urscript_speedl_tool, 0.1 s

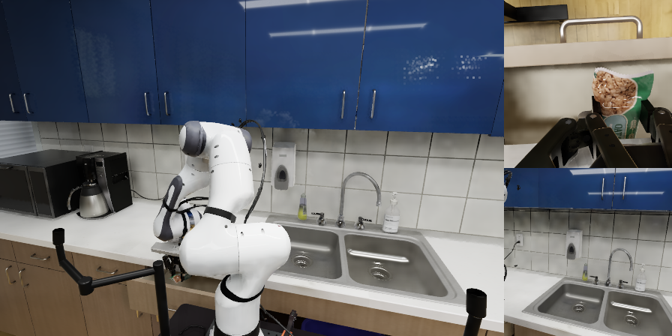R -314 732 958, -4 99 -13, -96 0 27, 39. Camera 878, 0 25 97, 100 0 0

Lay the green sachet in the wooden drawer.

speedl(in_tool([-0.021, -0.002, 0.076, 0.01, -0.74, -0.01]), a=5)
rq_move(255)
